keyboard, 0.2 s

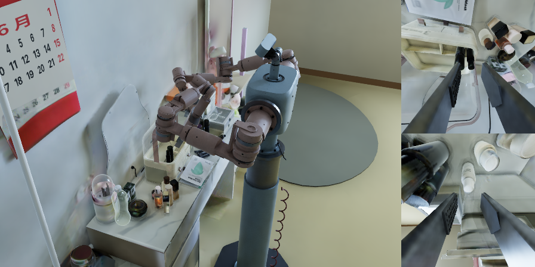R -44 1185 1908, 19 89 41, -90 0 43, 36. L -107 1069 1482, -46 89 5, -16 -3 -99, 31. Camera 1335, 0 56 83, 100 0 0

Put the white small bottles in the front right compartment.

R> x1 L> d9 f8 s88 k5 q2 l8 x2
